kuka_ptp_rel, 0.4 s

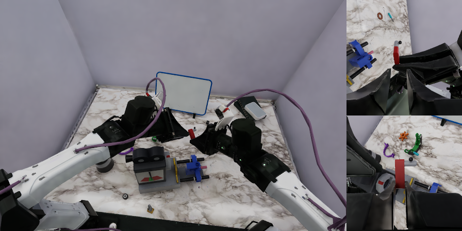R joints 34 63 54 -12 -13 21, 266 -62 263, 62 70 -36, 57 -72 -41, 15. L joints -41 76 69 -16 14 -59, 271 -10 292, 53 -74 -41, -14 -56 82, 27. Camera -77 5 810, 63 4 -78, 9 -100 3

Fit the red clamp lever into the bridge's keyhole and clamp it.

R: PTP_REL {A1 -0.01, A2 -0.06, A3 -0.08, A4 0.34, A5 -0.05, A6 -0.11}
R: GRIP(0.0)
L: PTP_REL {A1 -1.05, A2 2.49, A3 0.18, A4 2.85, A5 -1.95, A6 -0.54}
L: GRIP(25.7)
